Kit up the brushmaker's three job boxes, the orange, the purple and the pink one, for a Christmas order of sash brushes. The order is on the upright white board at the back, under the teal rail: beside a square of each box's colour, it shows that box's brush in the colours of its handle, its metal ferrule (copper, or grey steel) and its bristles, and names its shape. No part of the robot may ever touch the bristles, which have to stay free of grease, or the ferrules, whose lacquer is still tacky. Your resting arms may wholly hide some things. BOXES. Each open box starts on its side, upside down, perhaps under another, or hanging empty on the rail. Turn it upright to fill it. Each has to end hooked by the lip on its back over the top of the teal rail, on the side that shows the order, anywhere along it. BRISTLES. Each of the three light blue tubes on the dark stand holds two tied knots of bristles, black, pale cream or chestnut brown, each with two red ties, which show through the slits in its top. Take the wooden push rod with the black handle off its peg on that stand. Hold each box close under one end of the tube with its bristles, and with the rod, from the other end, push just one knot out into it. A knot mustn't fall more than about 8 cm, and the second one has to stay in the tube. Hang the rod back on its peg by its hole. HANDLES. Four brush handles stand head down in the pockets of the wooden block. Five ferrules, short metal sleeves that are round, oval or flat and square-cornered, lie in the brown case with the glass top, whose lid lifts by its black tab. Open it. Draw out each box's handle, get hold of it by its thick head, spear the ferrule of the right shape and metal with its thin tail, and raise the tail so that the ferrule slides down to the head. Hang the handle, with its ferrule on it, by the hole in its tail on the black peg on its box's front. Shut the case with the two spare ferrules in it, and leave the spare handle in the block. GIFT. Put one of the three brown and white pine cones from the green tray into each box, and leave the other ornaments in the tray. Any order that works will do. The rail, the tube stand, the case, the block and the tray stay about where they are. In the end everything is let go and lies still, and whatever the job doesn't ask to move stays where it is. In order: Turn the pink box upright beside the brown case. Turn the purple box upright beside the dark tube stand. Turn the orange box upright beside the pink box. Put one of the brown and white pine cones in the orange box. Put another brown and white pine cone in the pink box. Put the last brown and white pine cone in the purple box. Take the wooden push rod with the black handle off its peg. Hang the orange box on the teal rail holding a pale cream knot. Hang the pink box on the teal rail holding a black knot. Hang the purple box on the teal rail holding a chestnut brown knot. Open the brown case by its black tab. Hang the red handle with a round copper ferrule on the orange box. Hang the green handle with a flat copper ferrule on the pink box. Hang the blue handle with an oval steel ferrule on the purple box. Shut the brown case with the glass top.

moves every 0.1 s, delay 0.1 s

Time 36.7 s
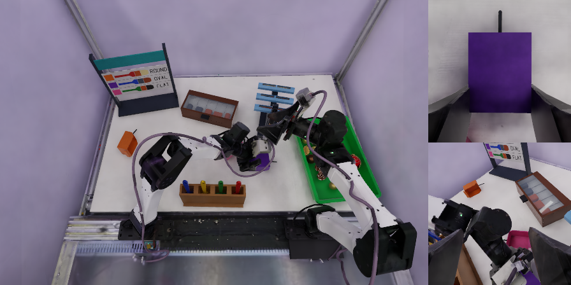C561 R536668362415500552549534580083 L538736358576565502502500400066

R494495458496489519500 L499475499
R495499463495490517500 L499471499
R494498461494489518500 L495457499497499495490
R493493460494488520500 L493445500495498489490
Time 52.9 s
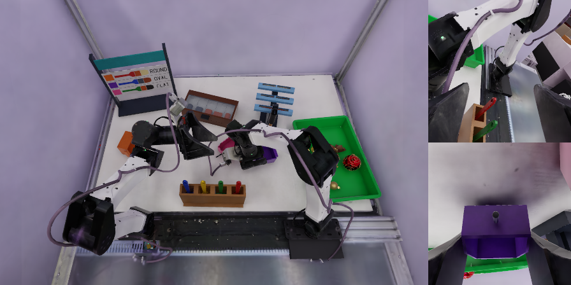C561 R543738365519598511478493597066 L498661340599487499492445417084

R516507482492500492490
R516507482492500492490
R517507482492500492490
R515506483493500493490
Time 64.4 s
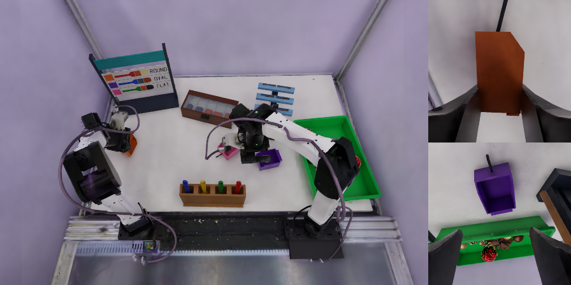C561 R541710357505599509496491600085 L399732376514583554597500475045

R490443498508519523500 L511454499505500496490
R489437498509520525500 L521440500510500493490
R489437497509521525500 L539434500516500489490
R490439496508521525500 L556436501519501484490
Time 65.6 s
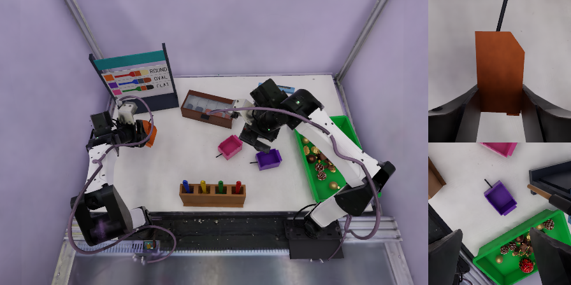C561 R535678354469591528540486591085 L428706373532564570595482473045

R495458501507511517500 L533467505514502489490
R494458501507512518500 L534468504513501489490
R493455501507513519500 L542467502514502488490
R494460501507511517500 L533469503513502490490
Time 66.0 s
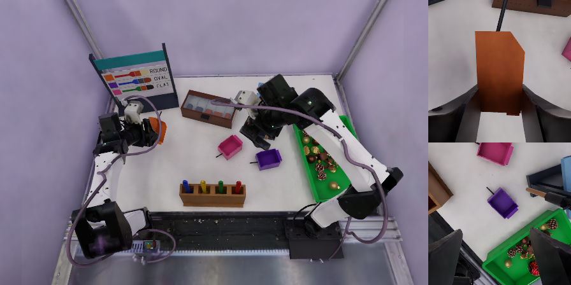C561 R534671354463586534550488586085 L439701372539555574592475470045

R494457501507511518500 L530467505514500490490
R494457502507511518500 L529467505513499489490
R492453503508512520500 L536465504514500488490
R493458503508510518500 L529468504513500491490
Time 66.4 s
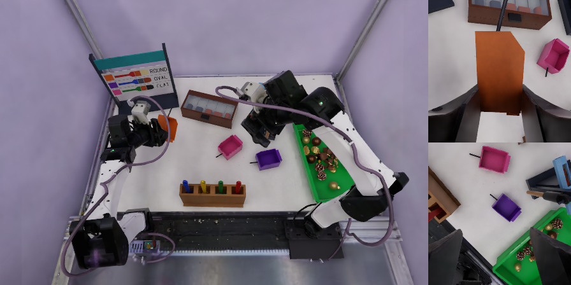C561 R533664354458582540559491581085 L450695371546545576588469465045

R493458502508510518500 L527465505514499490490
R492456503509511519500 L528465505515498489490
R490451505510512521500 L535463503516498488490
R491455505510510519500 L528465504514499490490
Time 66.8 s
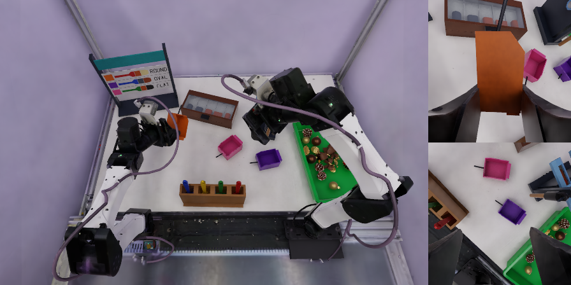C561 R532659353454577544566497575085 L461690370552535578584464460045

R492455507511511519500 L525461506515497489490
R492455508511512519500 L525459506516497487490
R491453509511513521500 L532458504517497486490
R493456509510511519500 L527462502515499488490
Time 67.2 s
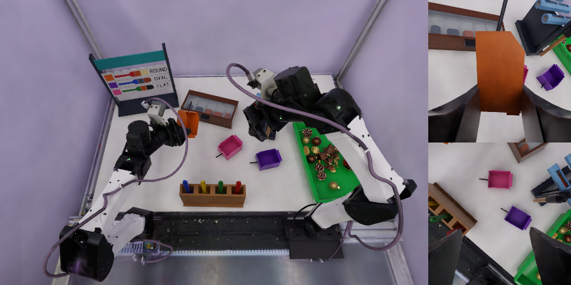C561 R530653353450571550572502570085 L471685369556525579580460456045

R493458510510512519500 L525458504516497486490
R492459510510512519500 L525456504516496485490
R491460511511513520500 L532456502516497484490
R493463510510511518500 L526462502514498486490
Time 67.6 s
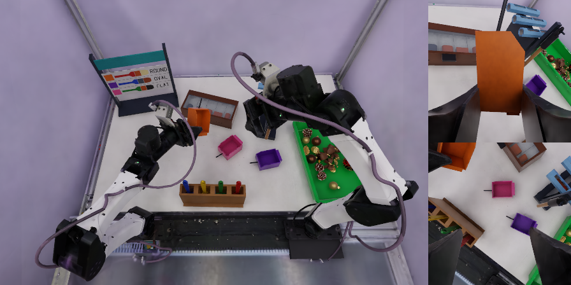C561 R528649354448565556577507563085 L482679367560512579575456450045

R494469512509509515500 L523461504514497485490
R493476514508507513500 L523459504514496484490
R491481515507506511500 L531455501515497483490
R493483513507505510500 L525460500514498485490
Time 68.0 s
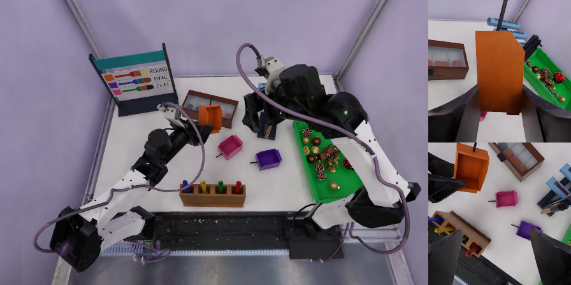C561 R526646355447559561580512559085 L492674366562501578569453445045

R492482514507504509500 L522456501514496484490
R491484515507503508500 L520452502515495482490
R491485516507503508500 L523451500515496482490
R491487516506503507500 L523451499514498482490
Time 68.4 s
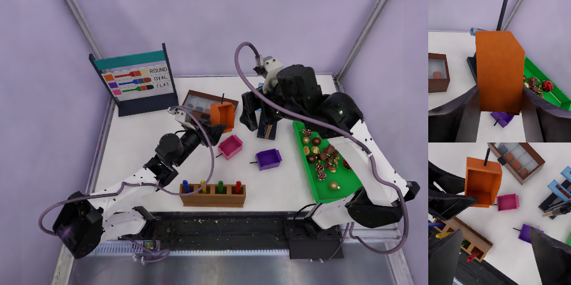C561 R524646357447558562581513558085 L502671364563491577565452441045

R493488515506503507500 L511452502513497484490
R494485512506503507500 L506448503513496484490
R496483510506503507500 L506449502512496485490
R497481509506503507500 L508452500511497486490
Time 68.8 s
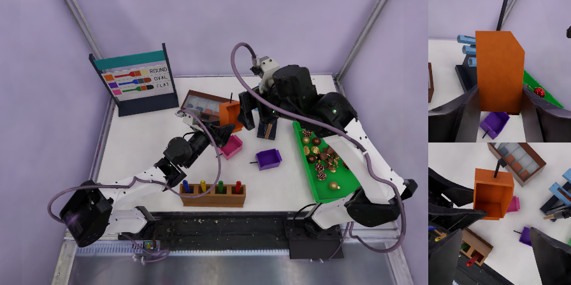C561 R523648359447558562581513558085 L508668364563483576561450438045

R498481509506503507500 L508457500510498487490
R498481509506503507500 L505461501510498488490
R498482508506502506500 L504462501509498489490
R499485506505502505500 L504462500509498489490
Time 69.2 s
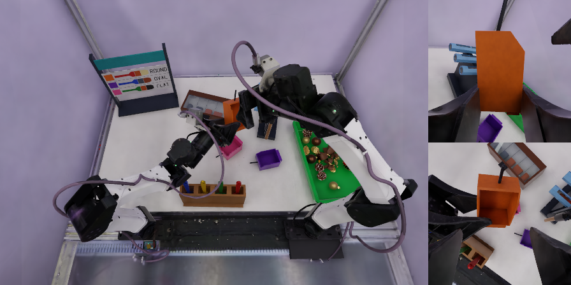C561 R522647359446555563581514557085 L512665363562477575559450437045

R500488503503501503500 L504461500509498489490
R501491501502501502500 L503463500509498490490
R502494500 L500466501508498491490
R502497500 L498468501507498492490
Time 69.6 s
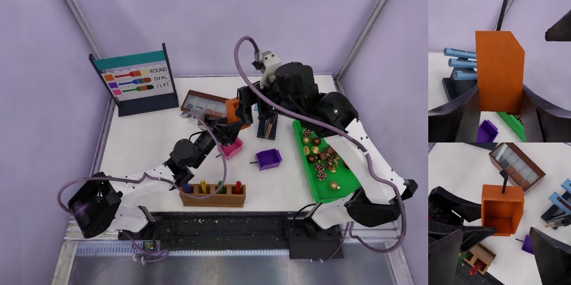C561 R521644361445551565581515557085 L514663363561473575557449436045

R502500499 L497469501507498492490
R502500499 L497470501507498493490
R501500498 L498471501507498493490
R501500498 L498474501506498494490
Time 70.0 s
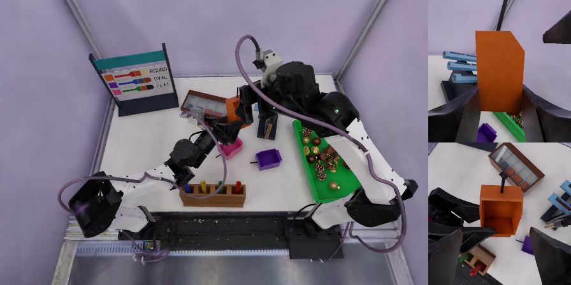C561 R521643361445551566581515557085 L514660363559470575556449435045

R501501498 L498483500504499496490
R501501498 L499494500
R501501498
R501501498 L500503501
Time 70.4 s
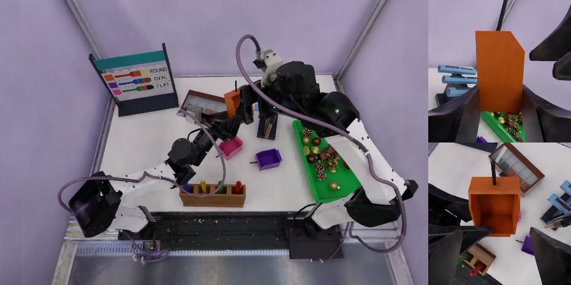C561 R522643361445551566581515557085 L513654363557464574554449433045

R501502499 L500504501
R501501499 L500503501
L500503501
L500503500
L500503501
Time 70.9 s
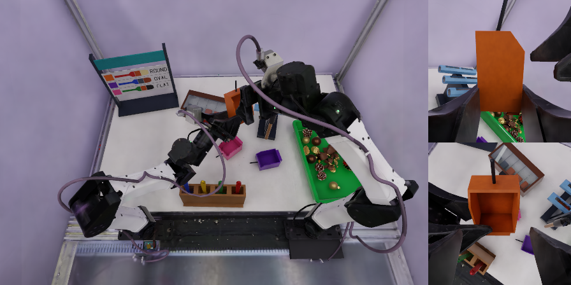C561 R522643361445551566581515557085 L513654363557464574554449433045

L501503500
L501503500
L501503500
L500503500
L500502500
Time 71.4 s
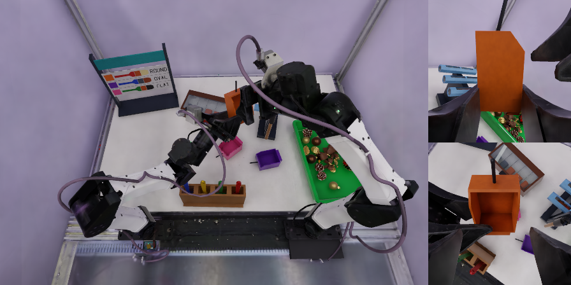C561 R522643361445551566581515556085 L513654363557464574554449433045

hold
hold
hold
hold
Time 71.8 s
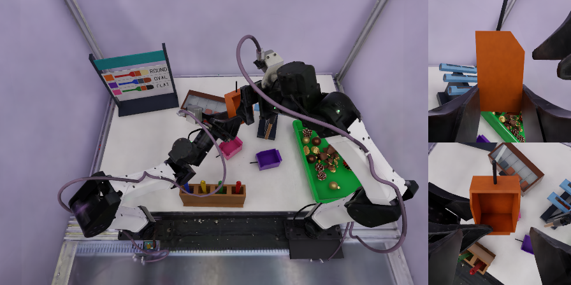C561 R522643361445551566581515556085 L514655363557465574555449434045

hold
R493504506502501499500
R487507512504503499500
R483510517504503499500
R482514521503503499500
R482518520
R486516515
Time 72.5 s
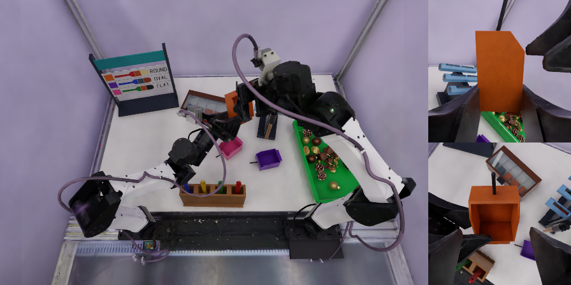C561 R520644364446549569583513555086 L514655363558465574554449433045

R488513513
R490511511
R490512512
R489514513
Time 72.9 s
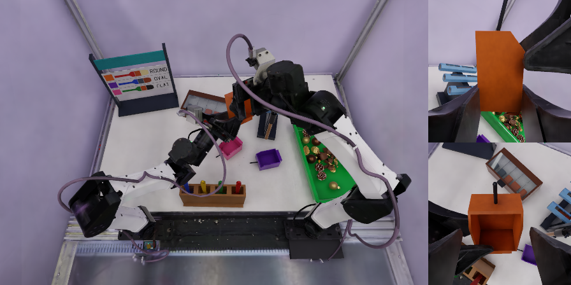C561 R518645366446548569583513555086 L514655363558465574554449433045

R489516513
R489516512
R491514509
R493512507
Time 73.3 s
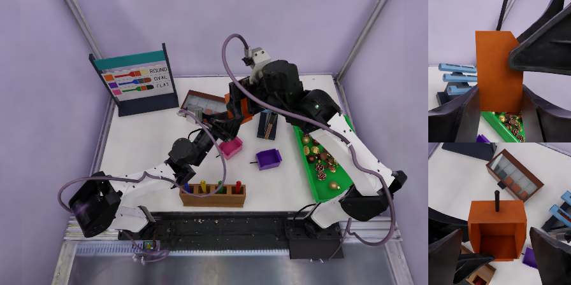C561 R516647368446549569583513555086 L514655363558465574554449433045

R494510506
R495511505
R495511505
R496510504
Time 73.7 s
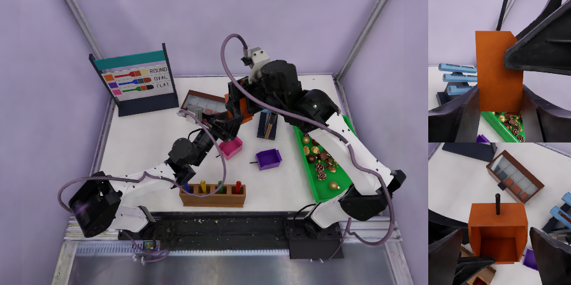C561 R515647369446548569583513555086 L514655363558465574554449433045

R497506503
R499502502
hold
hold
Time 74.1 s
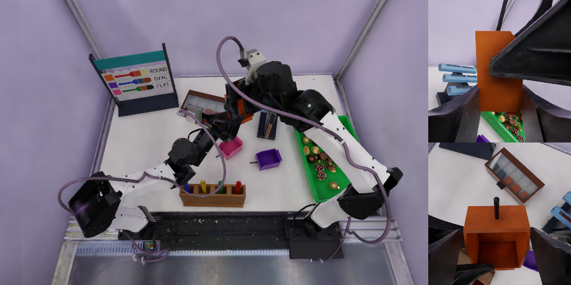C561 R514650370447549569583513554086 L514655363557465574554449433045

hold
hold
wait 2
R501499499500500500460
R501499499500500500460
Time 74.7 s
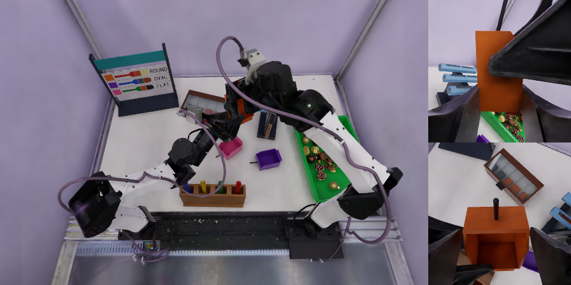C561 R514649371448549569583512554081 L514655363557465574554449433045

R501500499500500500460
R500500499500500500460
R500499498500500500460
R500499499500500500460
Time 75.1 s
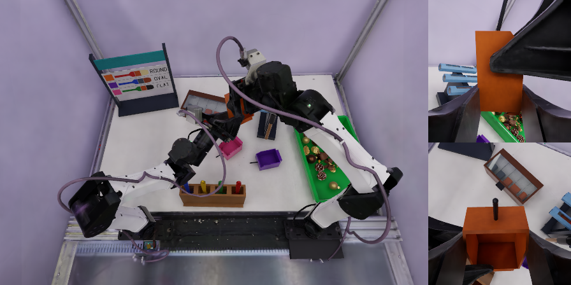C561 R514649371448549570583512554066 L514655363557465574554449433045

R501500499
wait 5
L500500500500500500519
L500500500500500500519
L500500500500500500519
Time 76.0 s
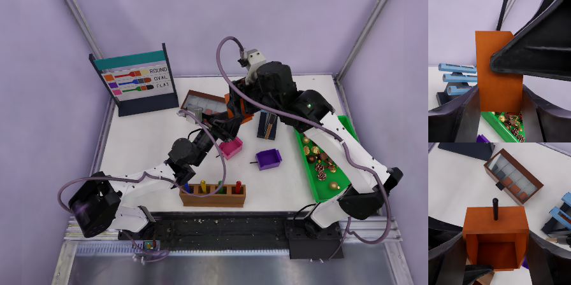C561 R514650371448549570583512554066 L514655363558465574554449433053

R501498500
R500497500 L501502501
R500497500 L501502501
R500496500 L501502501
R500497500 L501502501
R499496500 L501502500
R499497499 L492508490
R499496499 L484514479
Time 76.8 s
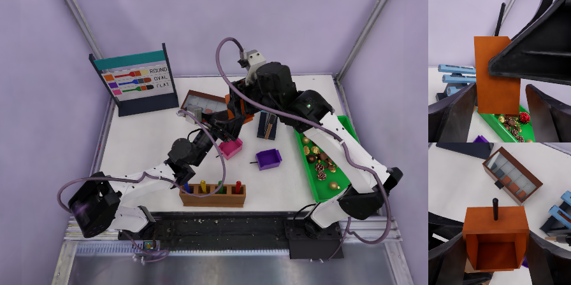C561 R514650371448550570584512554066 L513654363557464574554449433064

R499496500 L481514477
R500497500 L474511480500497503500
R500497500 L469512488499494507500
R499497500 L469519493497493510500
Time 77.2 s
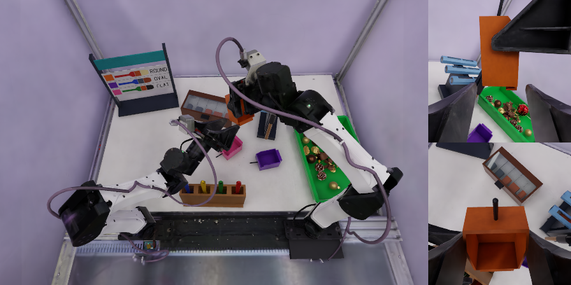C561 R514650371448550570584512554066 L507658356558465573554449433064

R497505498499496498490 L467528504495492514500
R494512496498494495490 L467536515493490518500
R493521494496492492490 L464545523491489521500
R493521495496493492490 L476540517492493519500
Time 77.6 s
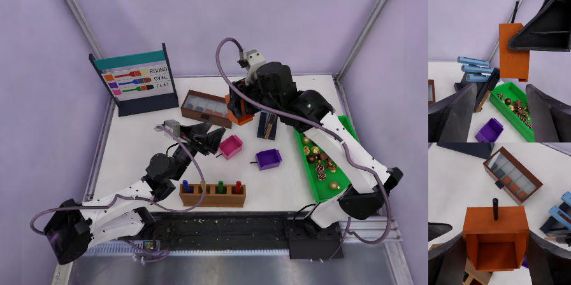C561 R514650370448550569583511555066 L496659355554468578562452437064

R491528494495491490490 L477539515492495518500
R488536494494489487490 L476539516491495519500
R485543492493487485490 L468541520491494520500
R487540494494489487490 L475535515492495516500
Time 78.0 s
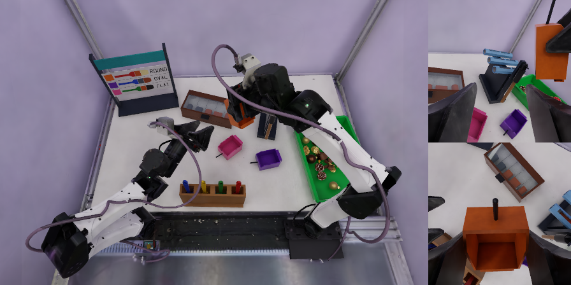C561 R514654369447555564580506560066 L487666361551479584573458446064

R488541493493488487490 L476534514492496516500
R489543492493488486490 L475535515491497516500
R488550490492487484490 L468536519490495518500
R489547491492489485490 L472529515492495514500
